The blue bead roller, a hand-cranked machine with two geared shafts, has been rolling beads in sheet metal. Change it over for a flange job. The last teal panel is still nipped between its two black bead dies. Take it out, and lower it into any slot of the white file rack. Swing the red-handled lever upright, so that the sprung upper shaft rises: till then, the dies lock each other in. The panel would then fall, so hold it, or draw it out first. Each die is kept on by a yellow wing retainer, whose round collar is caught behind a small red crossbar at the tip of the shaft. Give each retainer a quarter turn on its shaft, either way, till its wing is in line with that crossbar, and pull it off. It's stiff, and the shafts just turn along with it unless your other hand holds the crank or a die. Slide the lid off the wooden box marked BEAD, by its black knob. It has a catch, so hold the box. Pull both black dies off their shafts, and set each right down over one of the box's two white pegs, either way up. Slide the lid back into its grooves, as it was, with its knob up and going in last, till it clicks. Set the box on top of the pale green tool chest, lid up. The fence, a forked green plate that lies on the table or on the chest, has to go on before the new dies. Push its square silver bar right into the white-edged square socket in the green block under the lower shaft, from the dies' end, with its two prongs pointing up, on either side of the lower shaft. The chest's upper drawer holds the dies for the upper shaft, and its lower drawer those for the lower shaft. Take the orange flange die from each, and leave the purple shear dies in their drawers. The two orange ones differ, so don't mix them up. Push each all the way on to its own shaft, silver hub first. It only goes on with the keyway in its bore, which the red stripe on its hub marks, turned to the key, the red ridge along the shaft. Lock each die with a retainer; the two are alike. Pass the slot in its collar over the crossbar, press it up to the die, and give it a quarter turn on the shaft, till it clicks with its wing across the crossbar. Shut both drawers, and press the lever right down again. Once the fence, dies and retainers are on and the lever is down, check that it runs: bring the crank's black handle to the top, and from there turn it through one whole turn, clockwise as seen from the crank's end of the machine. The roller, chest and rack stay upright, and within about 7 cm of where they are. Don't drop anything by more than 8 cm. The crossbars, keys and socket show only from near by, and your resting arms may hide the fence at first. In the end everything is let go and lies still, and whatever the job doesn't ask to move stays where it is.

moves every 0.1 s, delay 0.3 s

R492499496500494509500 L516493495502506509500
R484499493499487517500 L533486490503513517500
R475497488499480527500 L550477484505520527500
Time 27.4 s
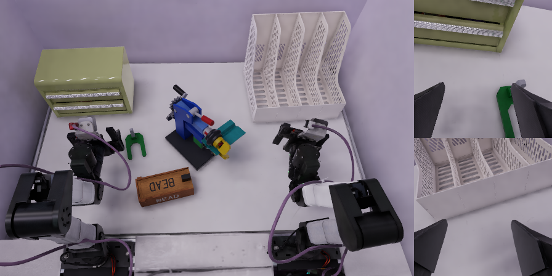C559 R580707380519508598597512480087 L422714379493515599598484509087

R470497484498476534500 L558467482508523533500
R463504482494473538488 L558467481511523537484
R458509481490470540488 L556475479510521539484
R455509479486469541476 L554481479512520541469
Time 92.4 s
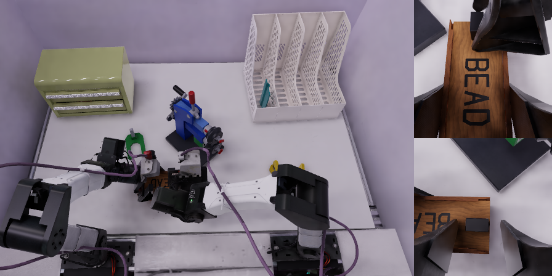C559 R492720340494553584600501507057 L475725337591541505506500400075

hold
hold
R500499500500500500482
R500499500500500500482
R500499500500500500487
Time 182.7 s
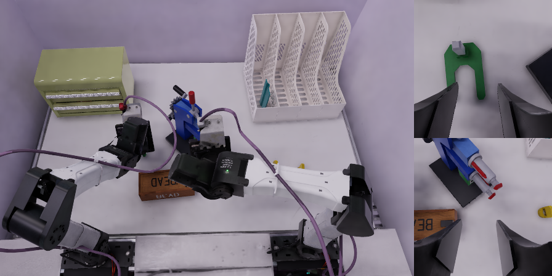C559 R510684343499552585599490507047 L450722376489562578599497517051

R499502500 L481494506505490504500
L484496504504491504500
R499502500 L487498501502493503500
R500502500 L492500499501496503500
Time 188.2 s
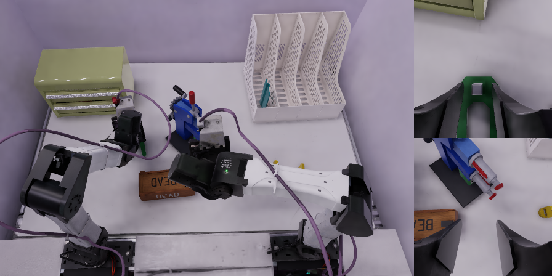C559 R509684343499552585599490507047 L441727388479557580596499526037

L500501499500500500485
L500501500500500500485
L500501499500500500489
hold
hold
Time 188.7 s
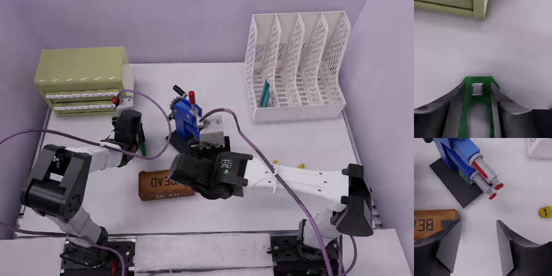C559 R509684343499552585599490507047 L441727388479557580596499526028

hold
L500501500500500500487
L500501500500500500487
L500501500500500500491
hold
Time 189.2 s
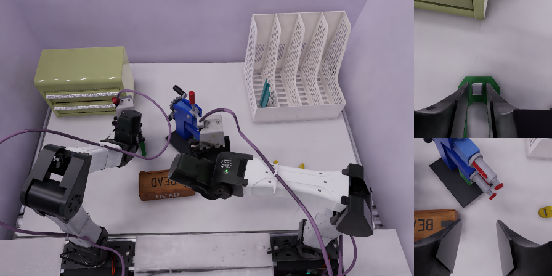C559 R509684343499552585599490507047 L441727388479557580596499526020

hold
hold
L500501499500500500489
L500501499500500500489
L500501499500500500489
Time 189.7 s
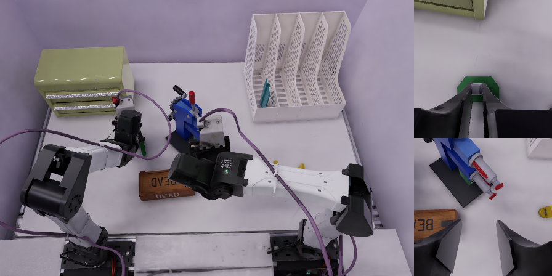C559 R509684343499552585599490507047 L441727388479556580596499526012

hold
hold
L500497500
L500492500502500499490
L500482502505500498490
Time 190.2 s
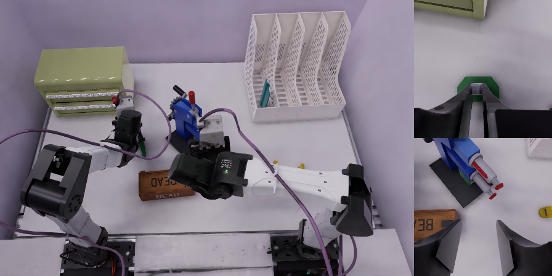C559 R509684343499552585599490507047 L441727388479556580596499526012

L501471503508500498490
L501466504509500497490
L502462506510500497490
L502469505508500497490
L501478504506500498490
L501483503504500499490
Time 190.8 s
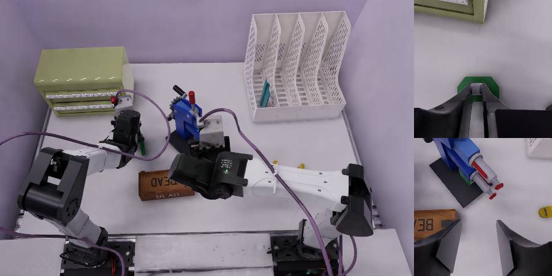C559 R509684343499552585599490507047 L441723388480554582596497526012

L501484503504500499490
L501484503504500499490
L501484503504500499490
L501486503504500499490
